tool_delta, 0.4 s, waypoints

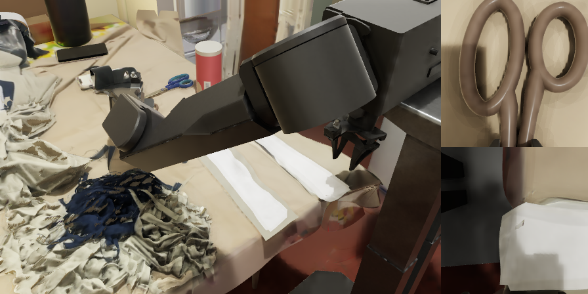R 274 625 717, -21 97 -15, -59 0 81, 44. L -229 721 1002, 1 79 61, 100 -1 -1, 16. Camera 735, 0 63 77, 100 0 0

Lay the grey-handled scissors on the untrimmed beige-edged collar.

R500500500500500500501 L512532448503501498484
